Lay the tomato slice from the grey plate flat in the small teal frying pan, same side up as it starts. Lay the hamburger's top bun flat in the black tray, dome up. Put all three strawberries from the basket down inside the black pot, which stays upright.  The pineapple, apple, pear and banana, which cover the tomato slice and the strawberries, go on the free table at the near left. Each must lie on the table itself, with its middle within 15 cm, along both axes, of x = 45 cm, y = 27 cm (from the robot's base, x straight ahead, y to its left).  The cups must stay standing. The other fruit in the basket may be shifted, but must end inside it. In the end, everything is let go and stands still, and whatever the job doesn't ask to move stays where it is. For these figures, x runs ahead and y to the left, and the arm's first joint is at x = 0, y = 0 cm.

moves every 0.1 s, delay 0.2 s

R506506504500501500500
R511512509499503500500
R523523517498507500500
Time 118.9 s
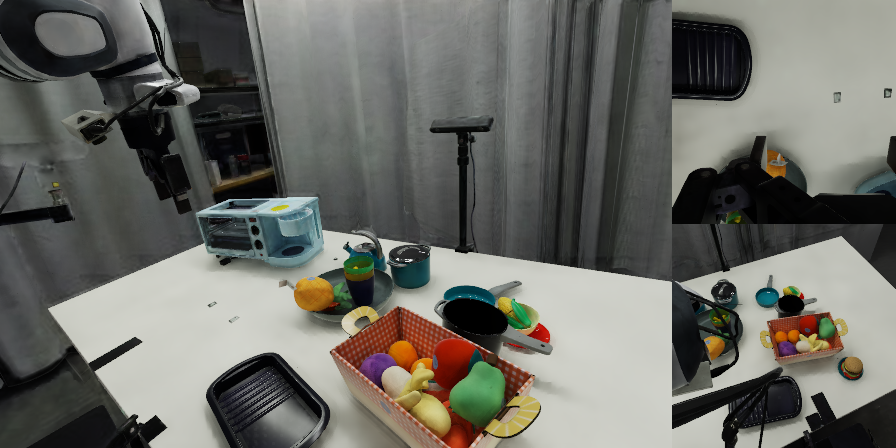C518 R422530394493598517432482572088e367444281

R533533524497511500500
R546544533495517500500
R554551540493521500500
R559555546492525500500
R561557550491527500500
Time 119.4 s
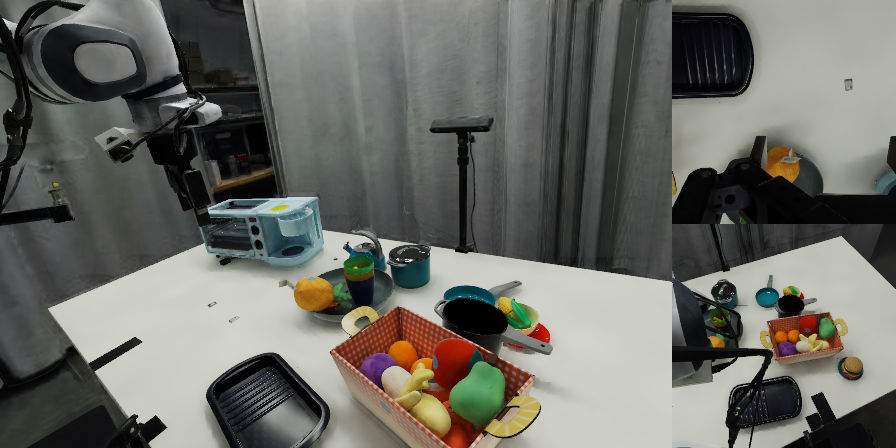C518 R430539399494598517441483579088e374442290

R561558551491529500500
R561558552492530500500
R559558552492529500500
R559559551493528500500
R554557546494524500500
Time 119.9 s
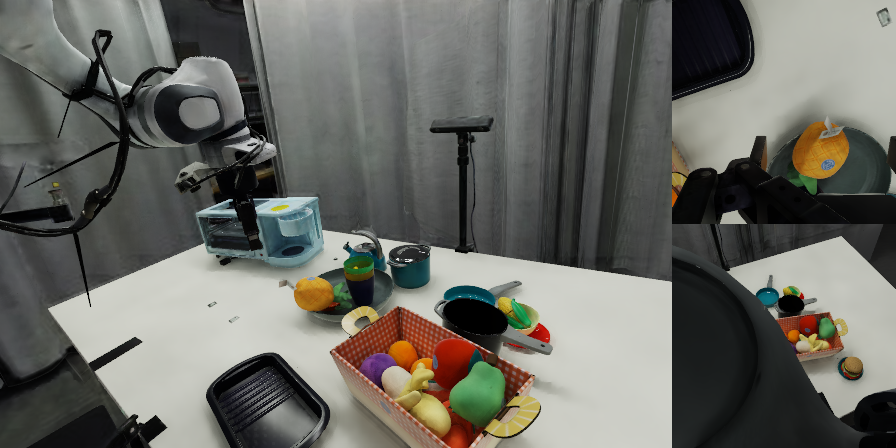C518 R449560413499600508471492595088e394445315

R550555542495520500500
R541549534496515500500
R532543528497511499500
R522532521498506499500
R514523515499504498500
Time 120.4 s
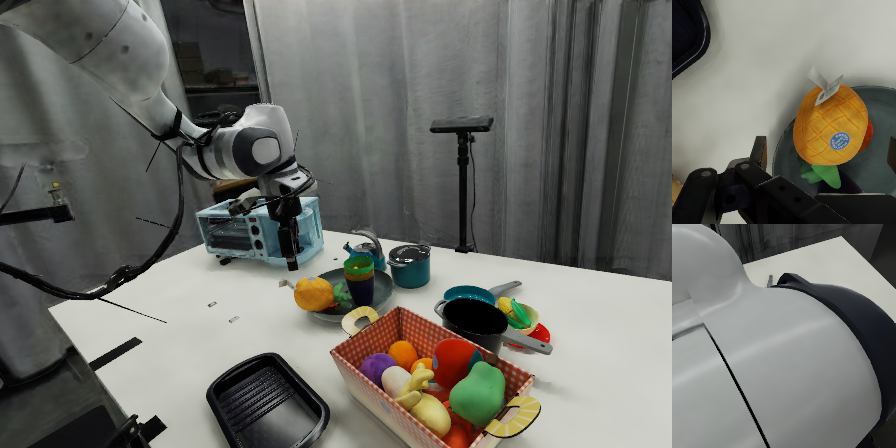C518 R465581425498600501497499600088e412457334

R510511511
R507504507
R506499505
R506498504
R506498503
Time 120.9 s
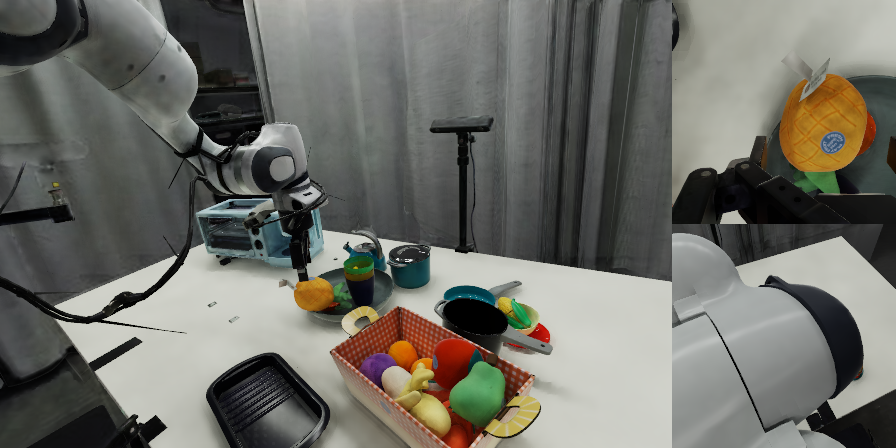C518 R468589429498600501501499600088e417463340

R506499502
R504499502
R502500501
hold
hold
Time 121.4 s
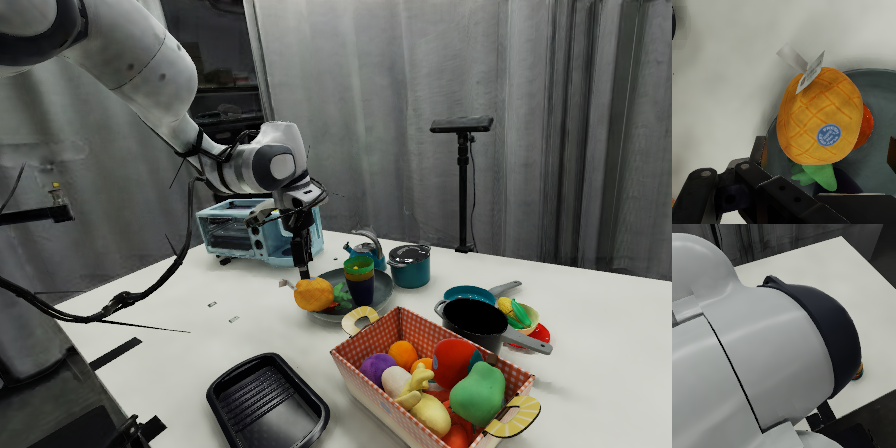C518 R470588430500600501502499600088e417463340

hold
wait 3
R500506500499504501500
R501512501499508501500
R502519502499515501500
R502524503500519500500
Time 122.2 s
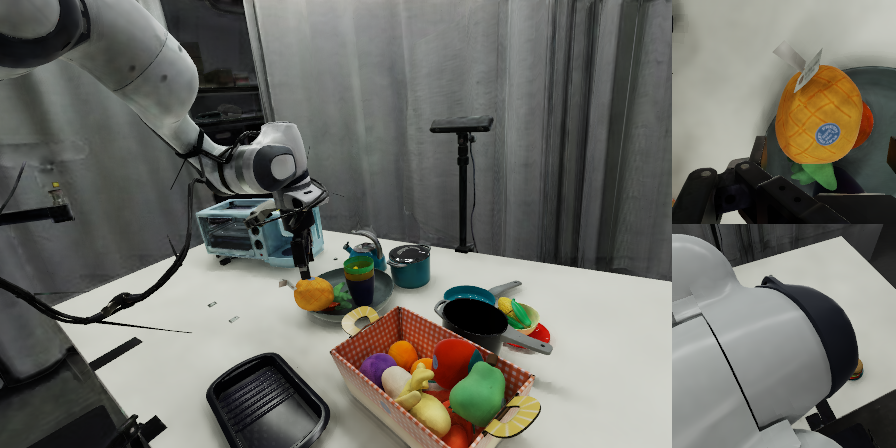C518 R470589430500600500504500600088e417464341

R502528505500518500500
R501531506501515500500
R501530506502509500500
R501528506502505501500
R501524505502503501500
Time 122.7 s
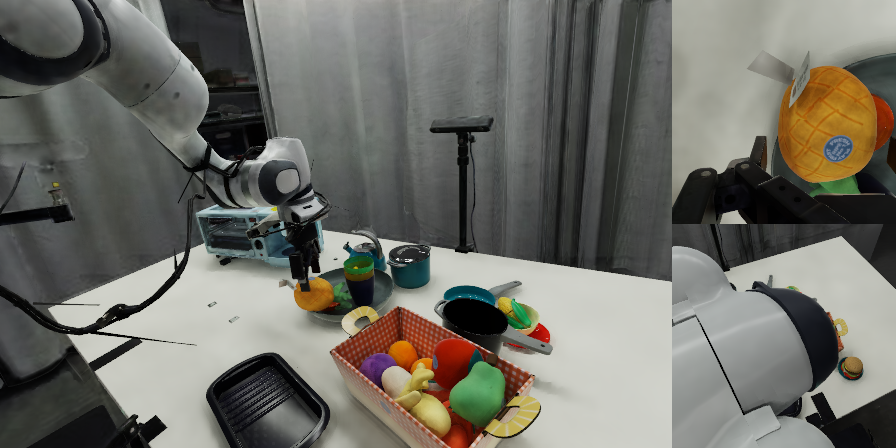C518 R470597430500600498523502597088e418468345

R501520505502502501500
R499514505
R498509505
R497504505
R498501504
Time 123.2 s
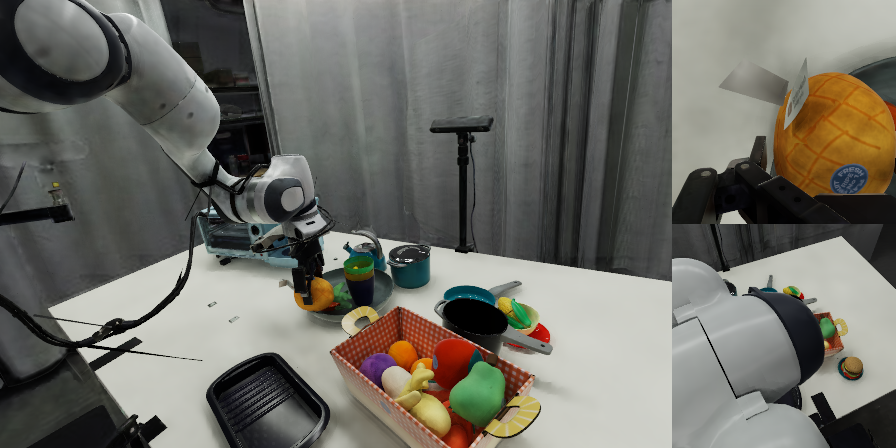C518 R471606430500600498525502597088e420472348

R499500504
R499500503
R500500503
R499501502
R498501501
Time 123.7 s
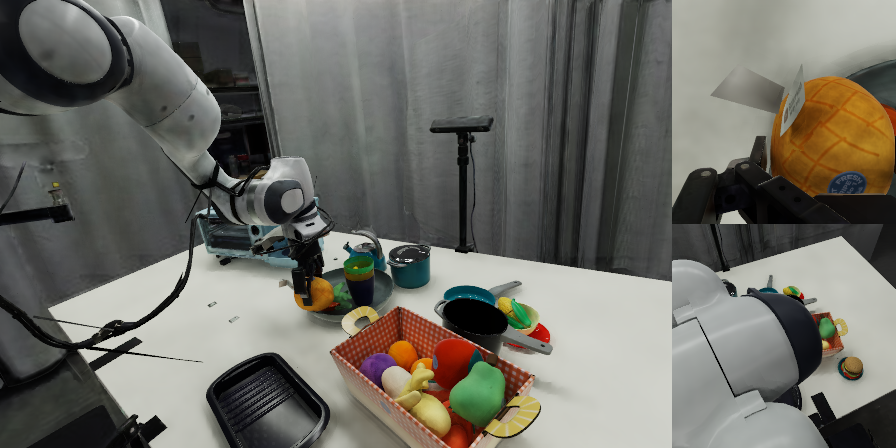C518 R471606430500600498525502597088e420473348

R497501501
R497501500
R498500499
hold
hold
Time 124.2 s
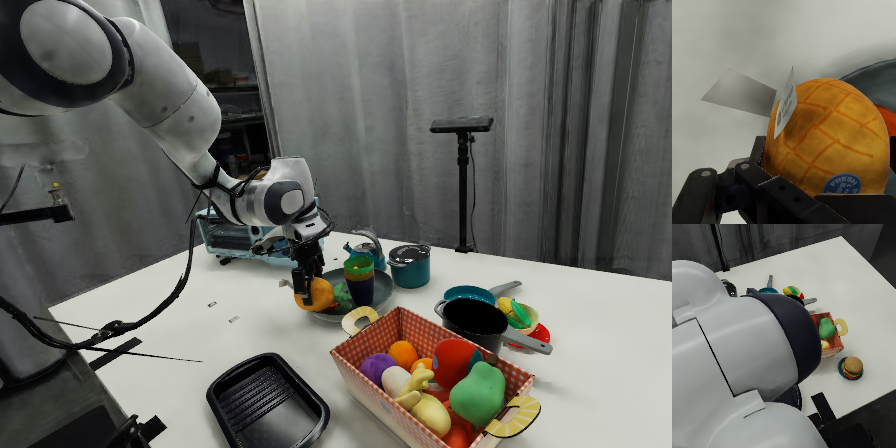C518 R470606431500600500527501596088e420473348

hold
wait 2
R499498499500499500460
R499496499500499500460
R500496499500500500460
R499496499500500500460
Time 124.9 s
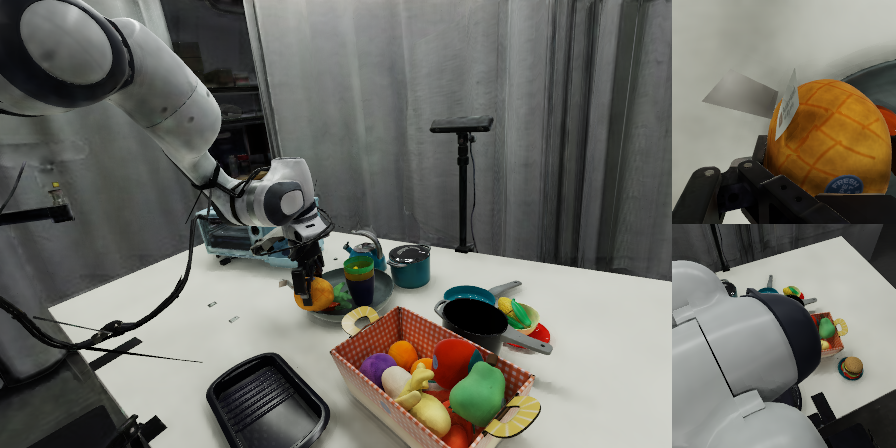C518 R470607431500600500526501596081e420473348

R499497498500500500460
R499497498500500500460
R499497498500500500460
R499497498
R499497498
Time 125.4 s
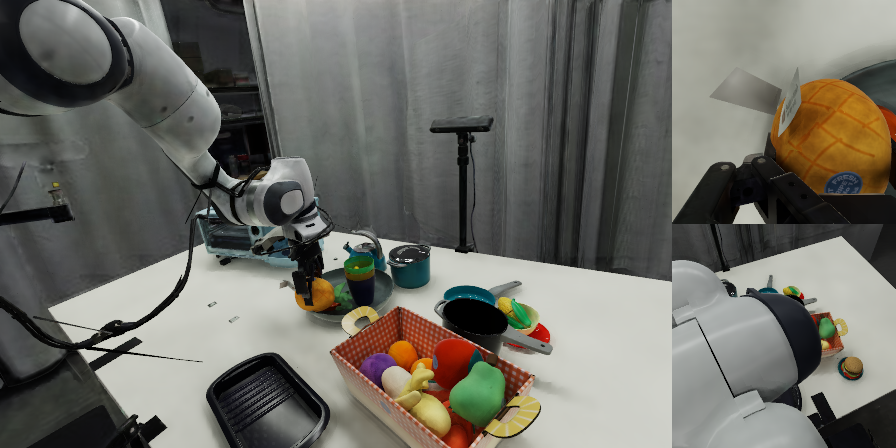C518 R470606431500600500526500597072e420473348

R499497498
R499497499
R499498499
hold
hold
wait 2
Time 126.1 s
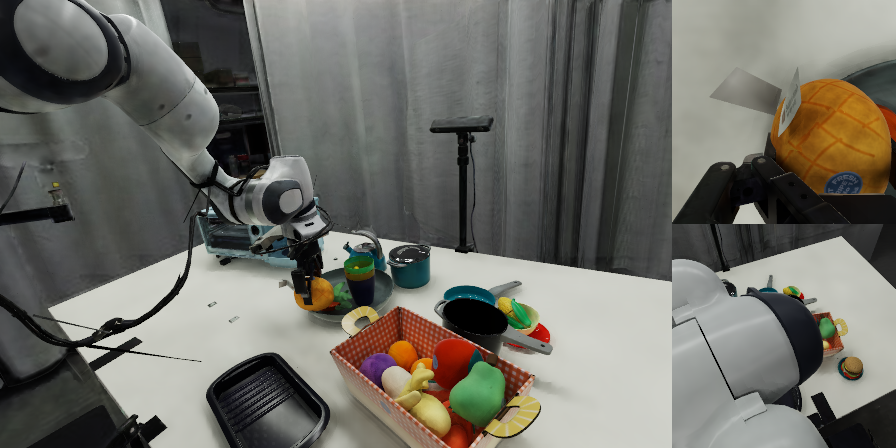C518 R470606431500600500526500597072e420472348

R498490498
R496481496
R488464499
R480452502500498501490
R455454510501495503490
R433462517503492504490
R416478522504488505490
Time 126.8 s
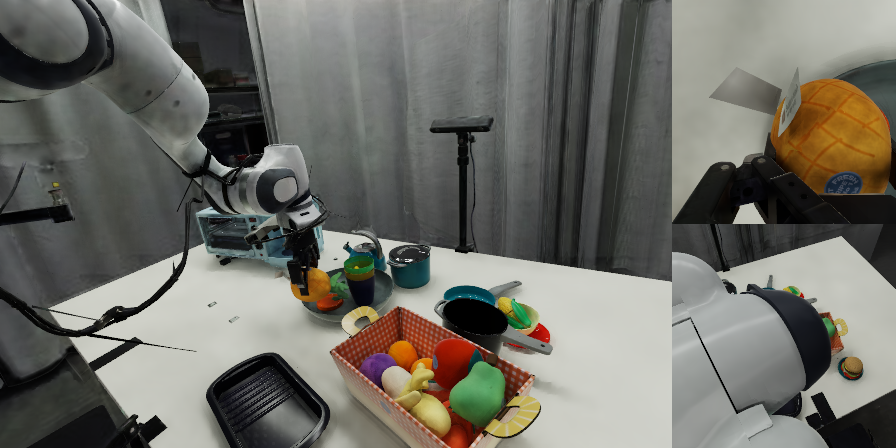C518 R468597432500600502525498597072e417468345

R409490523504486506490
R410500525505485506490
R414505527507485506490
R419513528508485505490
R422518528508486505490
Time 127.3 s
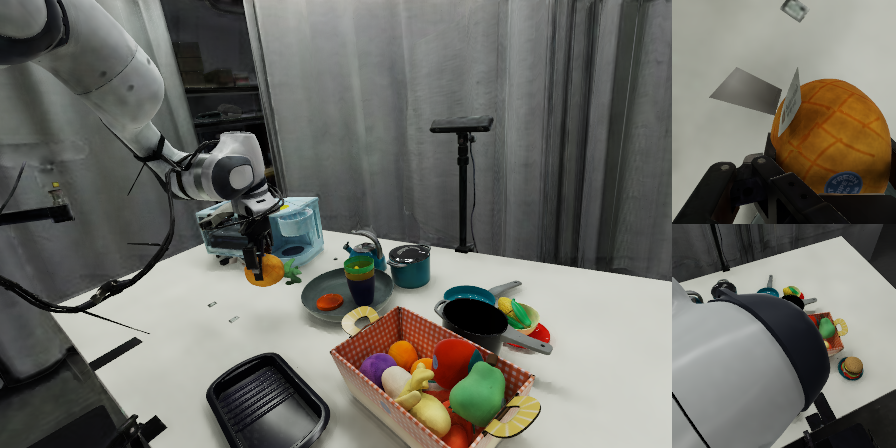C518 R437590442492600507510494599072e408461343

R433529526506488504490
R443539524505491504490
R465546520504495503490
R482550516503497502490
R495543513
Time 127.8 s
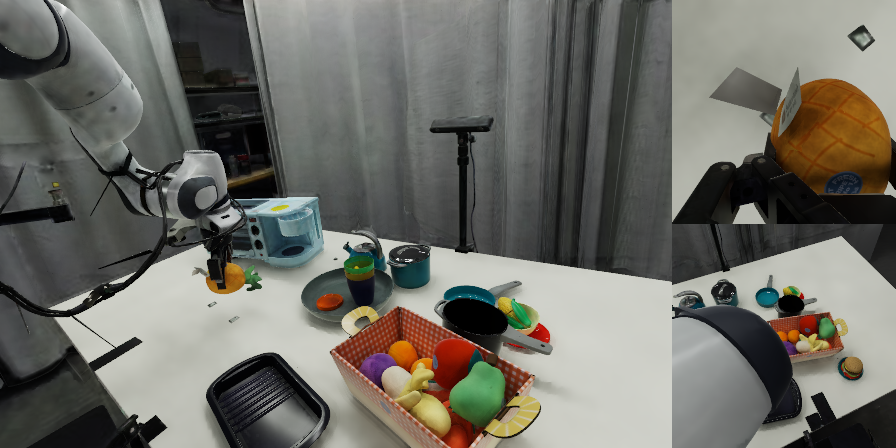C518 R409596449486598512494487599072e404463347

R501534512
R503520513
R503510514
R502504515501500500516
R502503514501500500516
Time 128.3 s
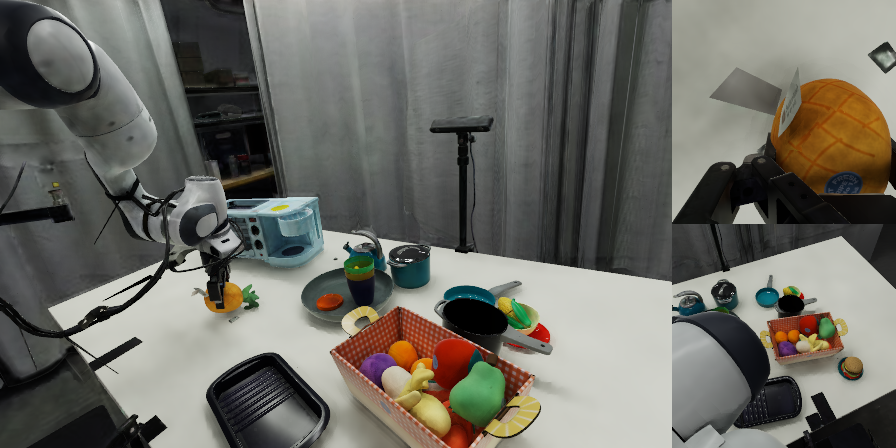C518 R405609449484598513493486599072e406469353

R502503513501500500516
R501504512501500500510
R501505510
R500505507
R500504504
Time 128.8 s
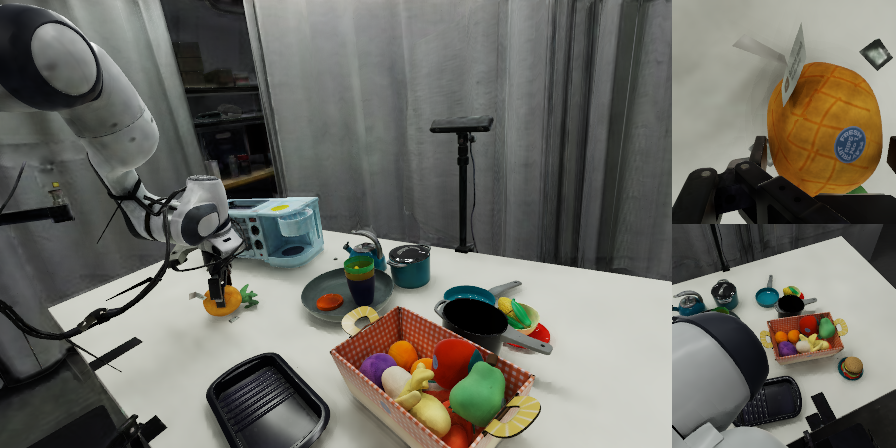C518 R406609451484598514493485599088e406470354

R501502502
hold
R501499499
R501498498
R501498497
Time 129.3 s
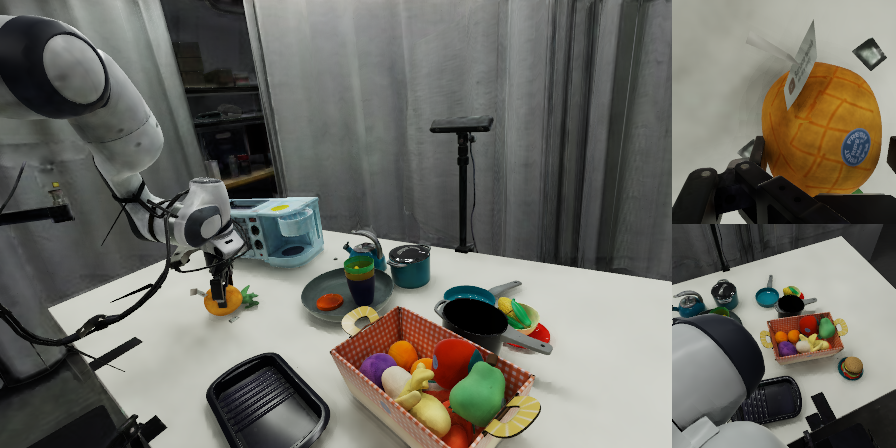C518 R405611453484598514493484599088e406472355

R501498497
R501498497
R501498497
R500498497
R500498498
R500498498
R500498498
R500498498
R500499497
R500499497
R499500497
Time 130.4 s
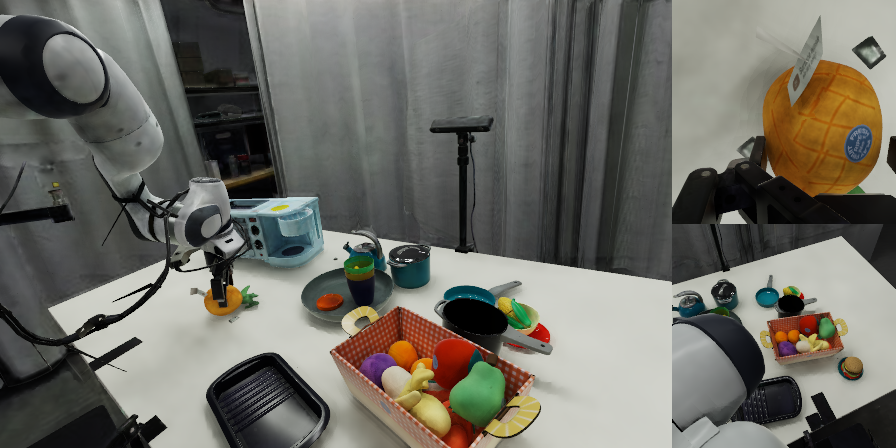C518 R406610453484598514492484598088e406472355

R499500497
R500500498
hold
hold
hold
R500490496
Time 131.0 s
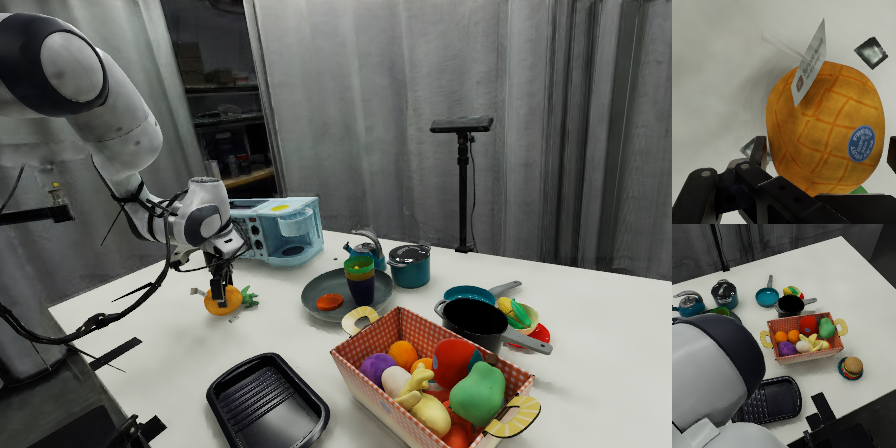C518 R406610453484598514493485599088e406471354

R500480492
R505460489500500499500
R511444487500499499500
R533437485500496495500
R552438483500493491500
R572454482500488486500
R584472482500485483500
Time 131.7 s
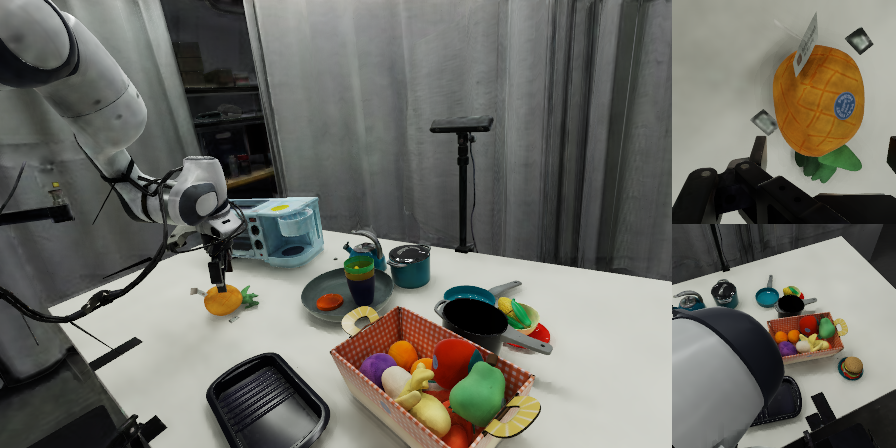C518 R411595450488598513491485599088e404464348

R589490485500483481500
R590502488499481480500
R589510493500480480500
R589514500501480481500
R582523505502482483500
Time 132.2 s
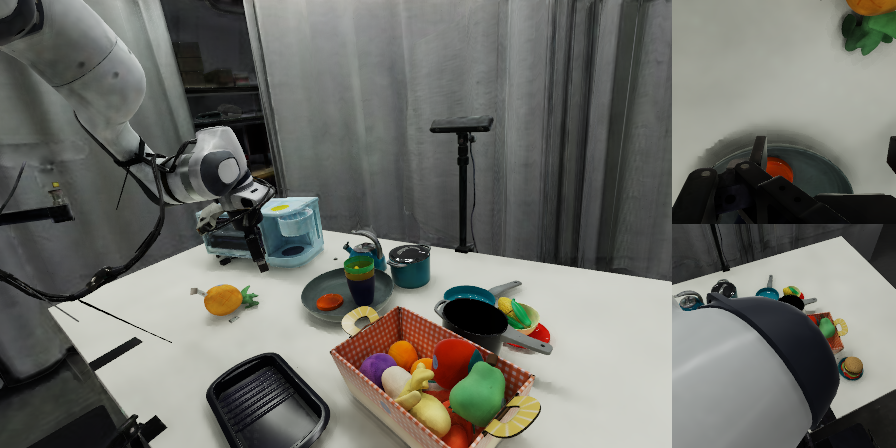C518 R444585441510599511473492596088e405458340

R577531508502484485500
R560539512502487489500
R545545515502489492500
R526542518502491496500
R514536520502493498500
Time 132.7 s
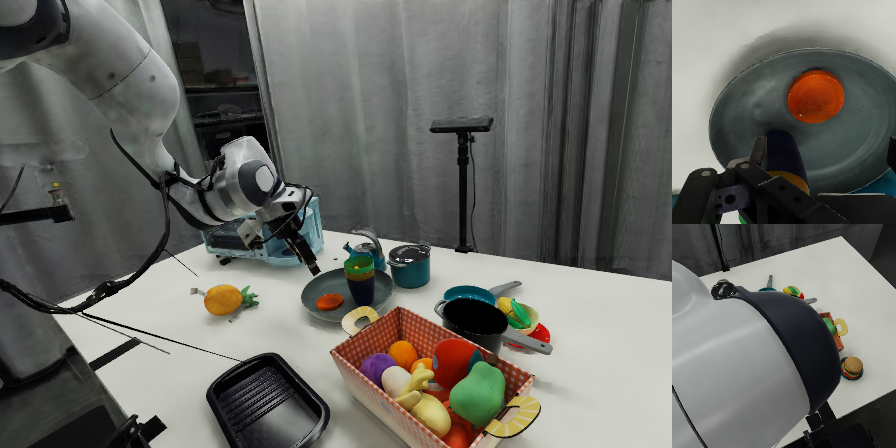C518 R473591436528595513457500590088e411462343

R507524521502494499500
R505514520502495499500
R504508518502495499500
R504506517502495499500
R503506516502495499500
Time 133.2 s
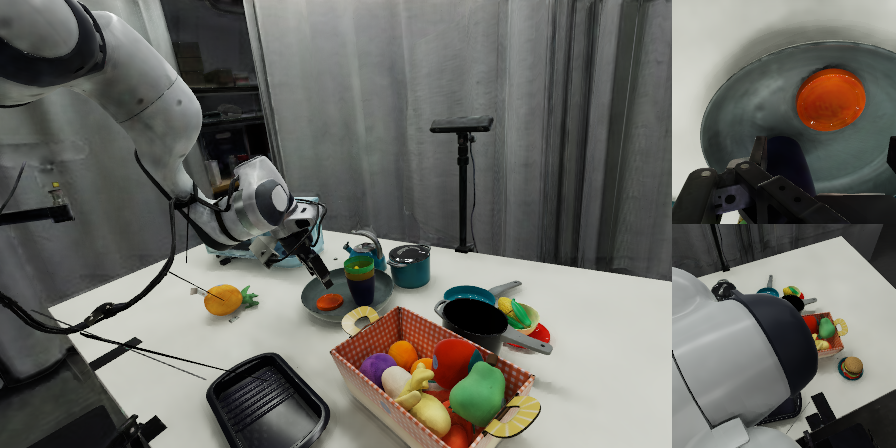C518 R477600437529595513455501589088e414468348

R502507515502495499500
R502508513502496499500
R501507509
R500505506
R500501503
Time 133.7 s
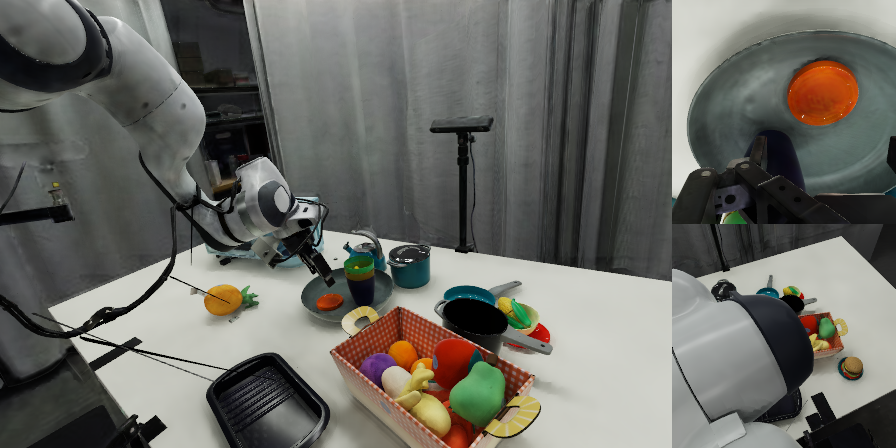C518 R478600440530594516452501587088e415470349

R500498501
R500497499
R500497498
R500498497
R500498497
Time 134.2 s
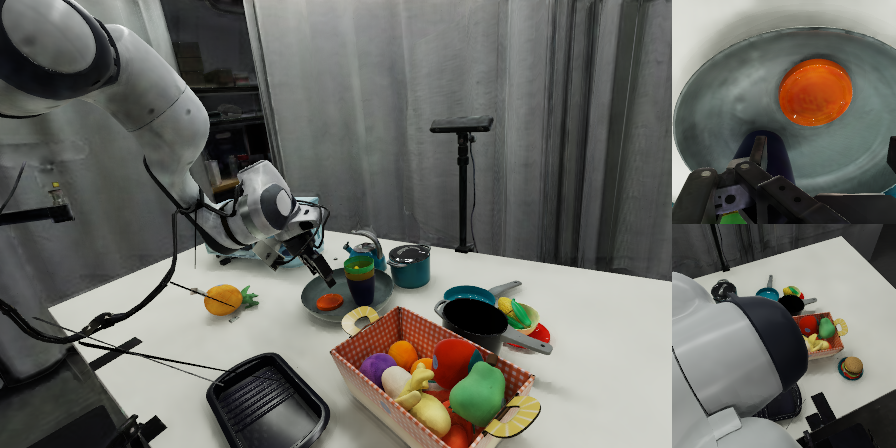C518 R478602441530594517450500587088e415472350

R499498497
R499498497
R498498497
R498498498
R499504499
R501511500
R503519501
R504526502
R506533505
R507537509
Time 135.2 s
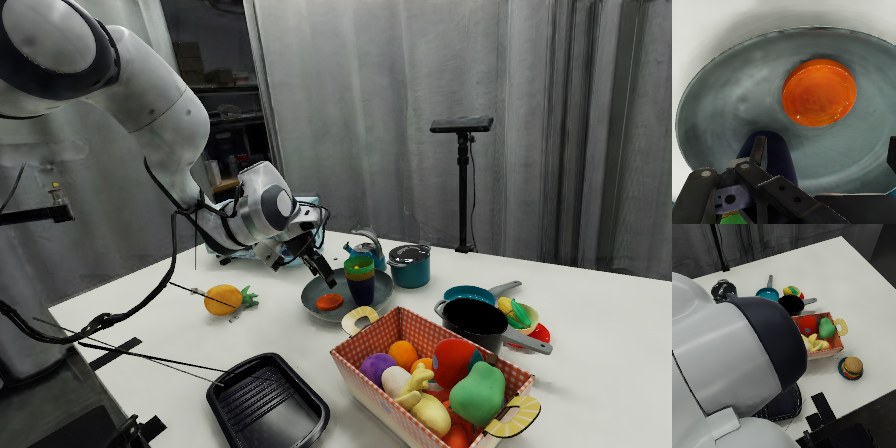C518 R478603441530594516450501587088e416472351

R508536511
R508535512
R506531511
R505529510
R503522507
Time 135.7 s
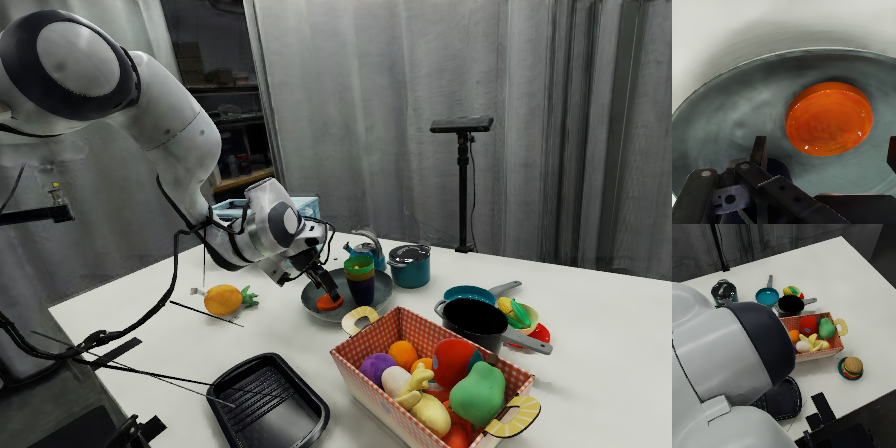C518 R479613440529594516450501586088e417478355

R500516504
R501511504
R501508504
R502506504
R502506504
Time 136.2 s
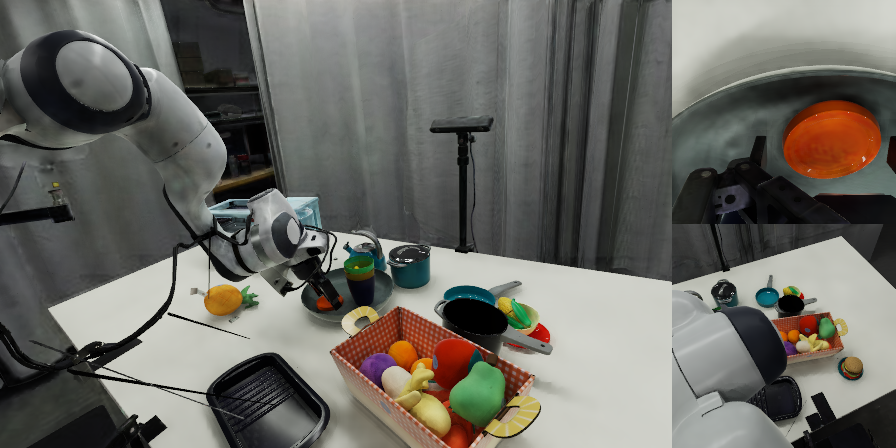C518 R479618441530594516449501586088e418482357

R502506504
R502506504
R502506504
R502505503
R501504503
R501502502
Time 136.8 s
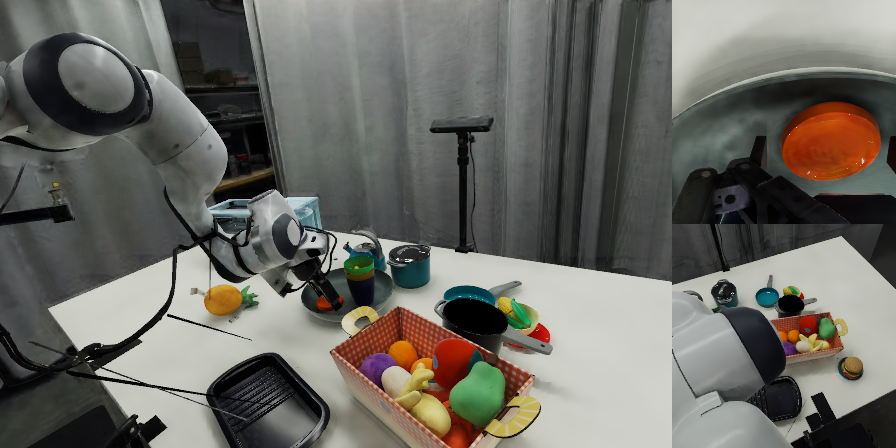C518 R479619441530594516450500587088e418482357

hold
hold
hold
hold
hold
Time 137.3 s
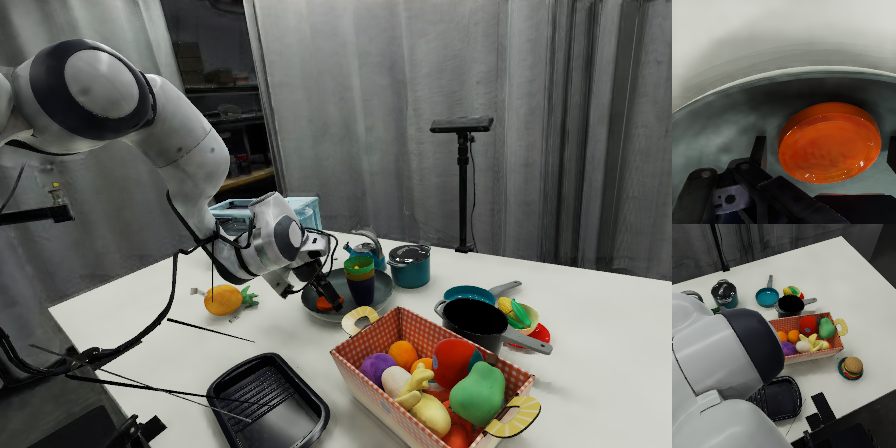C518 R480620442530594517451500587088e418484358

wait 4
R499499498500500501460
R499499498500500501460
R499499498500500501460
R498501498499500501460
R497503497499500501460
R497503497499500501460
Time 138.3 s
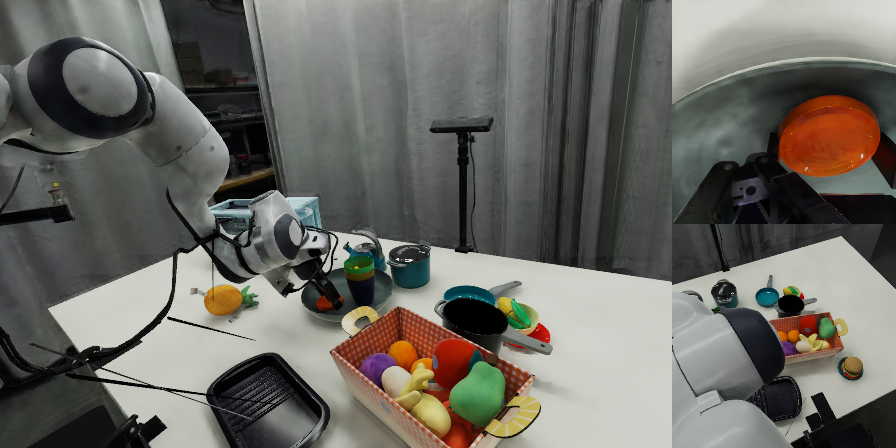C518 R480619443530594517451500587069e418483358

R497503497499500501460
R497503497
R497503497
R498503497
R498503497
R498503497
R498503497
R498503497
R498503497
R498503497
R498503497
R498503497
R498503497
R498503497
R498503497
R498503497
R498503497
R498503497
R494494493
R490486489
R484466486
R480446484
R480421483
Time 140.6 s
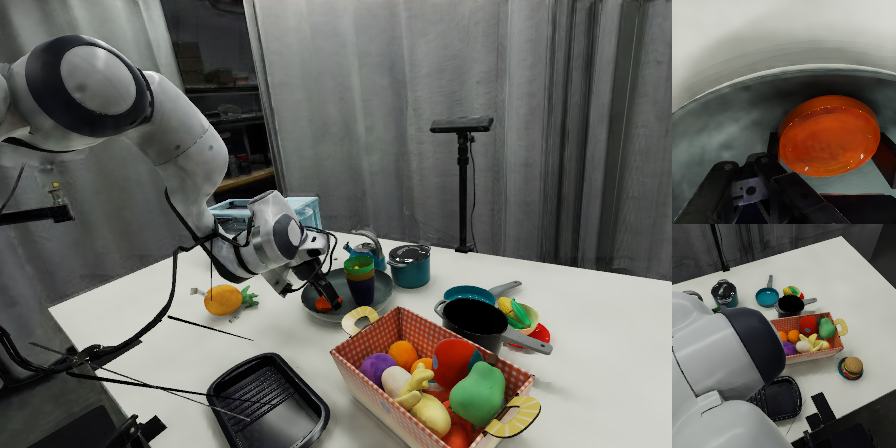C518 R479618441530594517451500587069e418481357

R480403480
R500399475500502499490
R519402469
R548427468501504500490
R570451469501505500490
